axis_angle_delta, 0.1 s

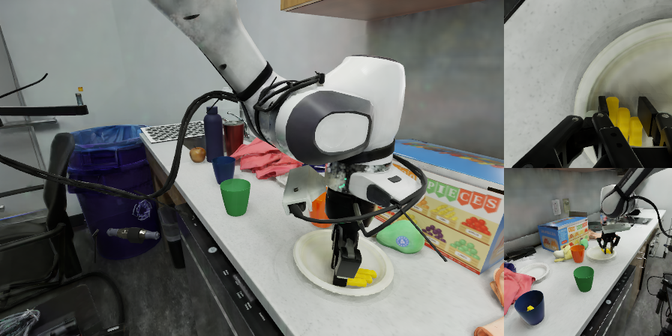R 526 -185 18, -1 1 -100, 82 57 0, 35. Camera 178 -342 357, 63 69 -37, 73 -68 -1

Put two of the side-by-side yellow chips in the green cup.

position: 0.1 0.0 -0.2; rotation: -0.43 -0.86 -0.26 1.3; gripper: 3.5
